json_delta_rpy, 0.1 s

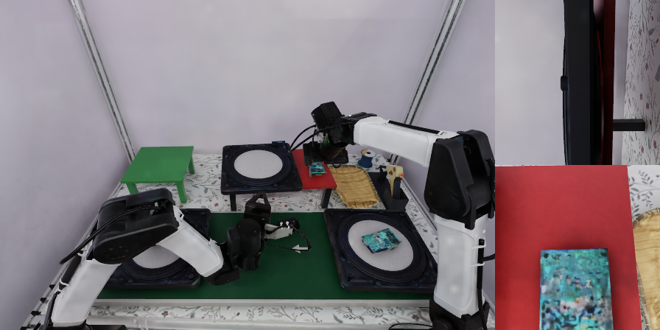R 476 -215 173, 59 2 -81, 4 -100 1, 78. L 313 -21 137, 98 -20 1, 1 2 -100, 64. Camera -200 -4 667, 80 3 -60, 2 -100 -2

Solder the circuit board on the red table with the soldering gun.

{"right": {"position": {"x": -1.8, "y": -11.1, "z": 0.8}, "rotation": {"roll": 0.0, "pitch": -0.6, "yaw": -0.1}, "grip": 0.88}, "left": {"grip": 0.73}}
